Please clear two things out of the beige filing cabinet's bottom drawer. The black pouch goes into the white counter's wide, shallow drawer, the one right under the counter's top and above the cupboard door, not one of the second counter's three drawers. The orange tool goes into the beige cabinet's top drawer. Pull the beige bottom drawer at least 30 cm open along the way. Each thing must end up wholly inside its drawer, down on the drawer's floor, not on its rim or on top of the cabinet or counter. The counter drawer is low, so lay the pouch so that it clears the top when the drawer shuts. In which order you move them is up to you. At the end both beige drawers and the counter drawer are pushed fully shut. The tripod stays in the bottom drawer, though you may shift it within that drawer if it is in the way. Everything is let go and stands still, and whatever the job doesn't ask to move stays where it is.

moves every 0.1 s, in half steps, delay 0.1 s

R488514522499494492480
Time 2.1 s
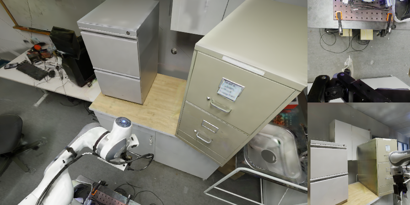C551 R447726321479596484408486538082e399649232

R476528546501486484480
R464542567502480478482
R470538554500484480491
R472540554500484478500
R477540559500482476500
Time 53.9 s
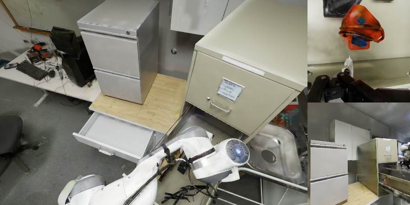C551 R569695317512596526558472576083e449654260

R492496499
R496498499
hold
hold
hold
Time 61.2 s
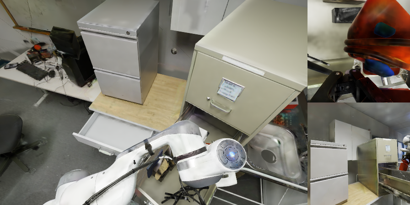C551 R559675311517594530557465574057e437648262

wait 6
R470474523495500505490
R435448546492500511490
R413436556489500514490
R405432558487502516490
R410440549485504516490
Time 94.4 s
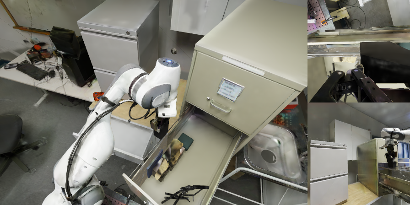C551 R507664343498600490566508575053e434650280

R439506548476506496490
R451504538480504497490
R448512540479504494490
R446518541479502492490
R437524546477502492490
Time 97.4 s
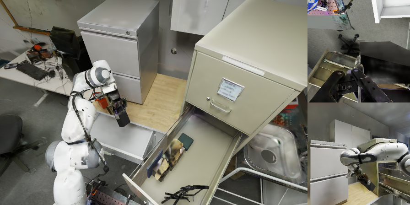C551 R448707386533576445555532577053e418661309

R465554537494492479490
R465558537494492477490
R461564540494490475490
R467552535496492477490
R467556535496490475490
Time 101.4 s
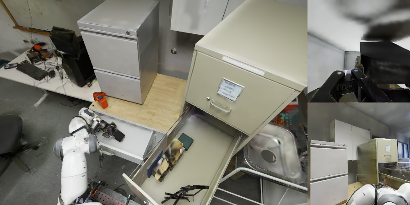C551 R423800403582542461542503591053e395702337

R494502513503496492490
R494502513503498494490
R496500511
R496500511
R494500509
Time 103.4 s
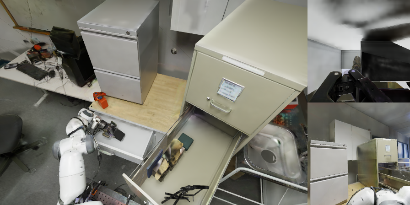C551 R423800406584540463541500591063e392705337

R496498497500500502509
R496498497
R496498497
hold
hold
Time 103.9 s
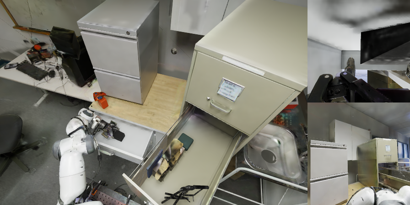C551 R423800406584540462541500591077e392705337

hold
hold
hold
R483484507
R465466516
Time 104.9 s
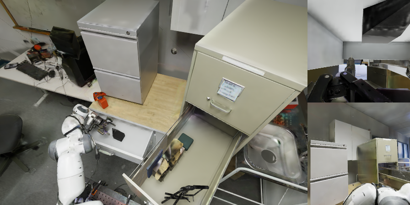C551 R416786407583541463540500592077e390699334

R475344494
R483392491
R490440490
R495482491
R499502492497500493500
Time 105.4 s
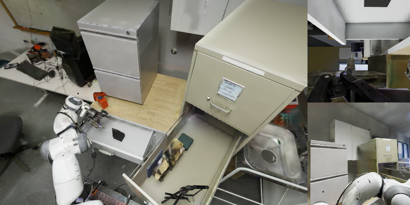C551 R412763408583543463541500591077e389688330

R499506494497500493500
R498502498499500494500
hold
R499498504
R501500504
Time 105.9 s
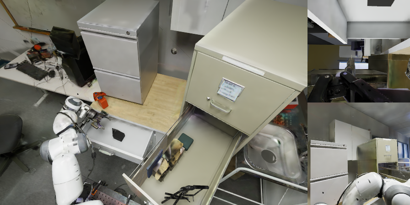C551 R412764406583541463540501591077e389688329

R503500507
R503502507
R501500506
R501500506
R499498506
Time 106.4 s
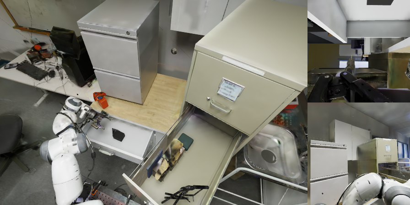C551 R412764406584540463541500591077e388689329

R499498504
hold
hold
hold
hold
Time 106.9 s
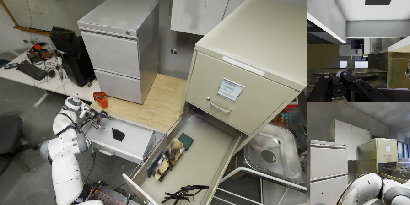C551 R412764407584540463541500591077e388689330

R479504478491492503462
R461508457483482505462
R448510440476476508464
R442508425472470509473
R443502419470466509482
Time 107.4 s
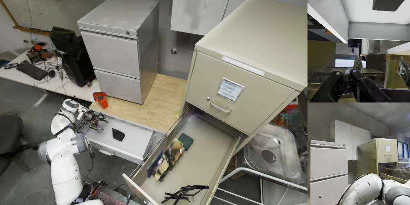C551 R406766403585538465535506593052e387688328

R454498425474468510491
R459502424474466512500
R459506424471462513500
R469508434476466512500
R467512431474462512500
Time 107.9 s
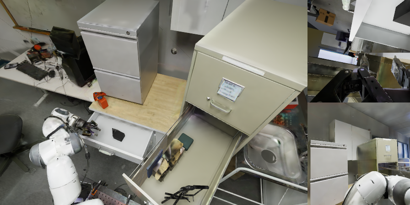C551 R395768391589536473519524595038e384681323

R464516429472460511500
R474514441476466510500
R470518438474462510500
R468522438472458509500
R467530433468452509500
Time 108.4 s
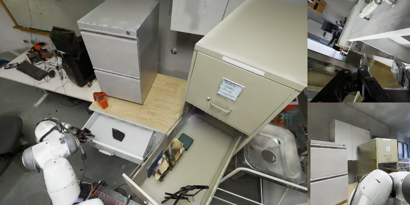C551 R386772380592535484501539592038e382676319

R467536431466448508500
R475540437466446506500
R483544444467446504500
R496550455469446501500
R503554462470446499500e498470467
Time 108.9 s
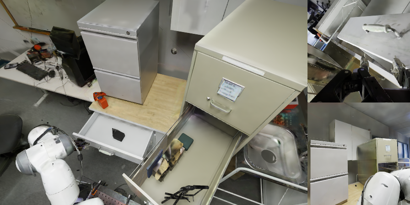C551 R379781370594534504476556579038e380673315

R509558469470446499500e497474471
R511560473470446497500
R521558498470448497500
R527560519470448497500
R534544540476464498500
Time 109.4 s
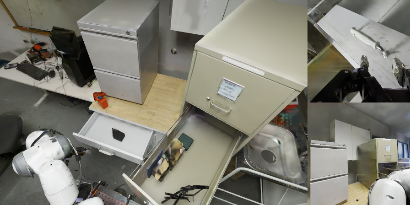C551 R379792368590532528457570558038e378673314

R536528551482478501500
R532516550487490504500
R526512549491494507500
R522512550493496507500
R519514552493498507500
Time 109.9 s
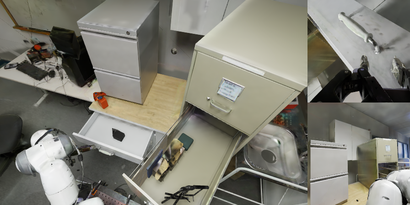C551 R384795377588531536454574549038e379673315

R526514570493496507500
R533514589495496507500
R539514604495496507500
R541514613495498505500
R537514602495498505500
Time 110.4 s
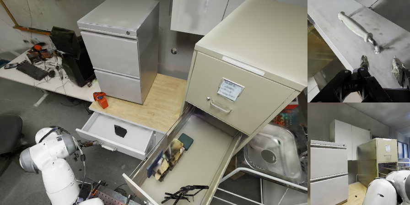C551 R388795388588532536453574548038e382675318

R537514600495498505500
R537514600495496505500
R539514604495496505500
R532514587497496506500
R533514589497498506500
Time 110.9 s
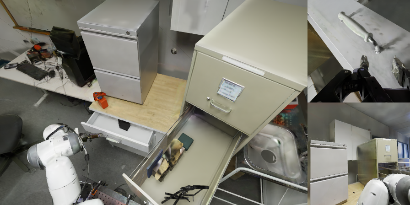C551 R394795404588532536453575547038e384680322

R534514593495498505500
R537514602495496505500
R533514589495496505500
R534516593497496506500
R536516598497496506500
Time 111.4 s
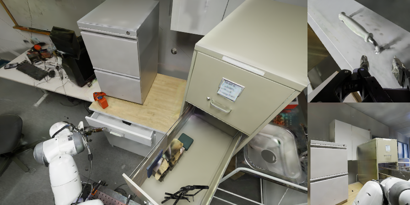C551 R399795418588532535454575548038e386685327

R535516602497496506500
R533516591497496506500
R530516586497494506500
R527516578497494506500
R524514569495494505500
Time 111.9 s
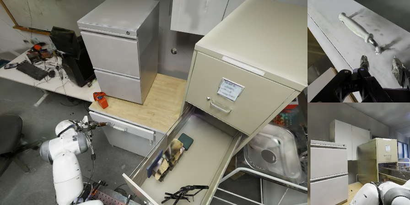C551 R404795431588532535454575548038e388691331

R522514563495494507500
R519514556497494508500
R516514549497494508500
R514514545497494506500
R513514543497494506500
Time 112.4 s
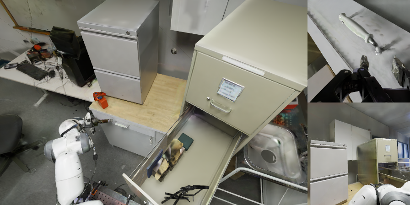C551 R406795438588532534454575548038e389696333

R513514541497494506500
R513514541497494506500
R512514537497494506500
R509514532497492506500
R508514526497492506500
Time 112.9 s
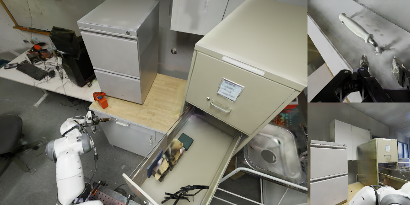C551 R407795441588532534454575548038e389698334

R508514524497492506500
R506512523497492508500
R506512523497492508500
R506512523497494508500
R508512524499494508500
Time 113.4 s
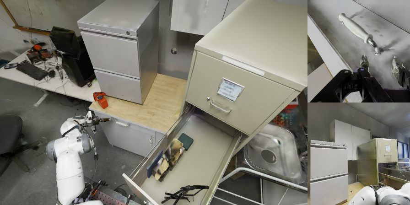C551 R408795441588532534454575547038e389698334

R506512523499494508500
R506512523499494508500
R506512523499494508500
R506512523499494508500
R506512523499494508500
R506512523499494508500
R499504496496494513500
R491496468493492519500
R486488443492492525500
R487468423486492536500
R490452407480494547500
R494440406474494554500
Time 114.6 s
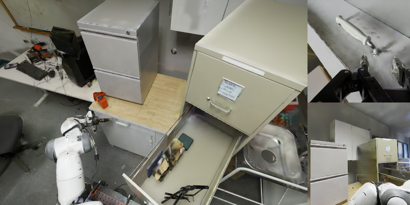C551 R406795440584541536446572543038e392692332

R502434407472494558500
R503436411472492558500
R501442411472492556500
R499448413472492554500
R494450416472492554500
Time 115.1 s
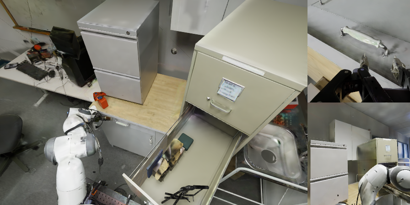C551 R408785432564571529424556532038e406672322

R490452419474492554500
R489450423476492555500
R489450425476492555500
R491450425477490553500
R491446423479490553500
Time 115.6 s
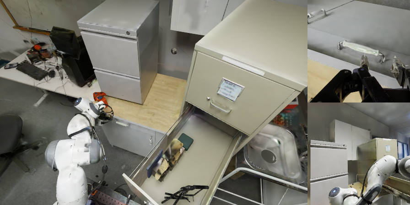C551 R409776424536592517408532523038e417662311

R491444423479490553500
R492438415481492553500
R496434408481492551500
R502424387481492550500
R505416369481490550500
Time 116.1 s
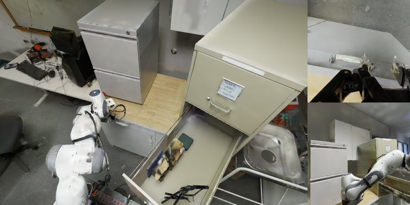C551 R411765416501600506401500516038e423656301

R510408351486490544500
R513404342489492539500
R506432371494494523500
R505436367497496516500
R502438358500496514500
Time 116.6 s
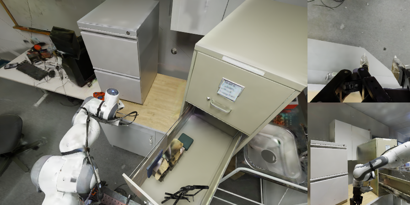C551 R416748399473596499404473511038e419649285

R511432342502498513500
R523424332506500511500
R515446367507502505500
R502472405506504501500
R488496439
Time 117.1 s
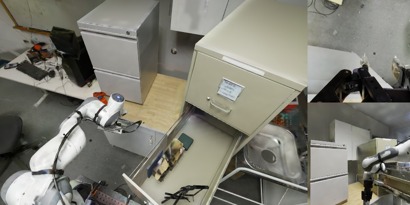C551 R421735379465594501407465507038e406644270

R481510458
R483514469
R484512475
R490508478
R495504485
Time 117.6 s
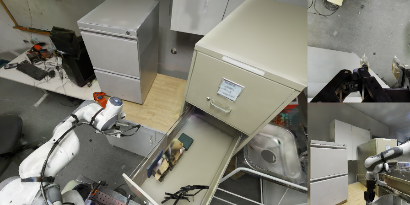C551 R419735374465594502407465508038e400644265

R497498491
R501498496
hold
hold
hold
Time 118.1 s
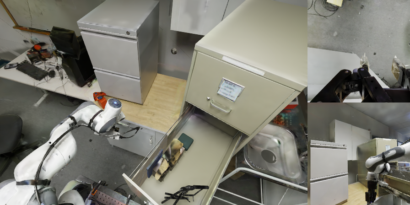C551 R419735372465594502407465509038e398644263

R499500504
R499500504
R499500504
R499500504
R499500504
R499500504
R506486479502500502500
R514470454506500503500
R522456431508500501500
R520458432508500499500
R517456424511502496500
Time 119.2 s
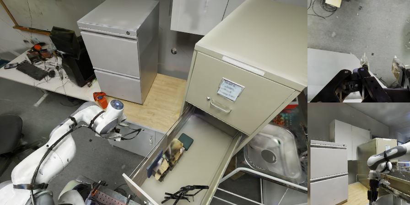C551 R421732368463593503407463508038e396645260

R514458417513502496500
R516456407515502495500
R512464421513502496500
R510464419515502495500
R508464418515502495500
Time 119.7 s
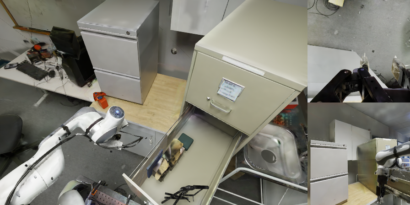C551 R426725355465593509407464506038e386648249

R512460411517502495500
R507468424515500497500
R510468421515500495500e443544429
R512468417516500493500e443550429
R518466408516502493500
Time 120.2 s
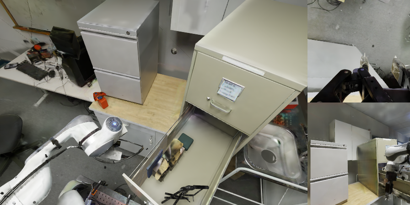C551 R428717343466593517406465503038e377653238

R518474420512502492500
R523474417514502492500
R523474413514502490500
R529470404516502491500
R524478419512502492500
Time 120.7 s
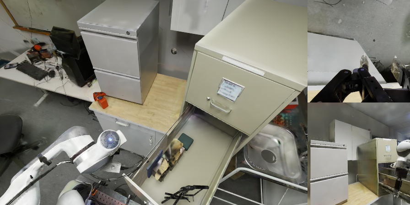C551 R431711330469592526405468501038e369661230

R523478417514502492500
R525480415514502492500
R529476406516502491500
R524482421514502492500
R524484419516504493500
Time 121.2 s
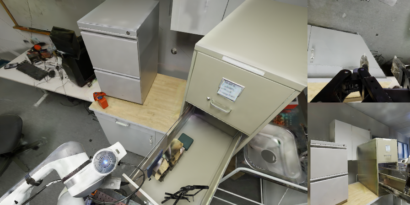C551 R436704317473590534404471499038e363669223

R527486415518504491500
R533486406520504491500
R526490421517504493500
R528496420520504491500e476558463
R531502416520504489500e476564463
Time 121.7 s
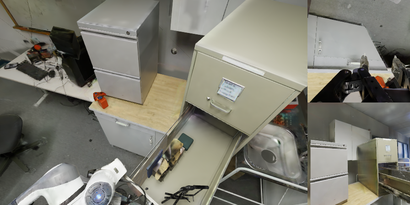C551 R441699303478586545403476499038e357677219

R537504407524506488500
R527506426520504491500
R529520428526506488500
R536536431529508487500
R537542437529508487500
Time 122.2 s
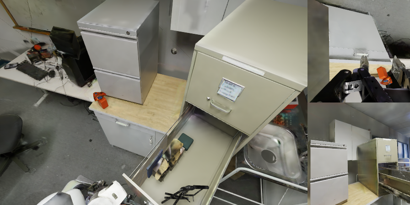C551 R446698289484580557402482499038e353686215

R550552444533512483500
R561560452538514480500
R555556465534512482500
R563548499527510484500e483526505
R572540531520508487500e504494499
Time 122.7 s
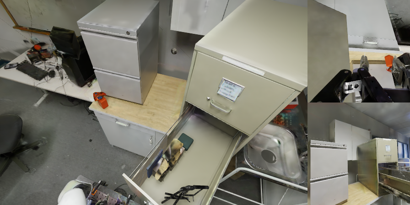C551 R454705279494568573401489502038e347696216

R568532540514506490500
R561526545511504496500
R555518546508502499500
R553512548
R552510552
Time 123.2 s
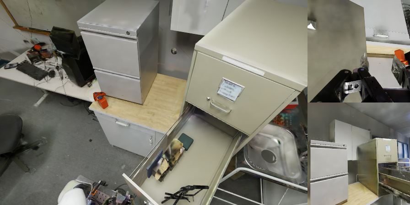C551 R463708284501563578400495505038e347695216

R556508561
R561510568
R571510583
R582510598
R576510588
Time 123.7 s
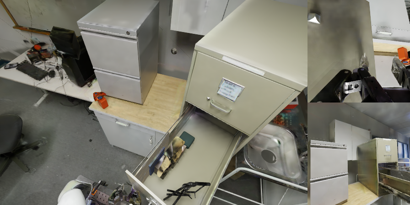C551 R469708292501562579400495504038e354688212

R579510593
R579510593
R581508595
R586508600
R587510605
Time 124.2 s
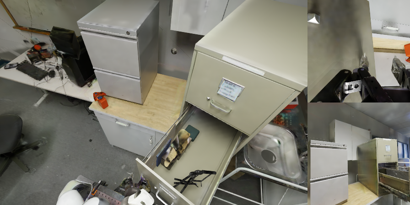C551 R478708304500561579400495504038e367677209

R591510607
R578510591
R578510591
R579510593
R584510598
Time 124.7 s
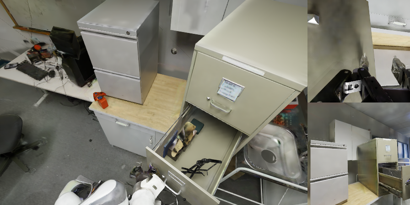C551 R488708317500561579400494504038e383666210

R574510586
R580510591
R581510595
R586510602
R578510589
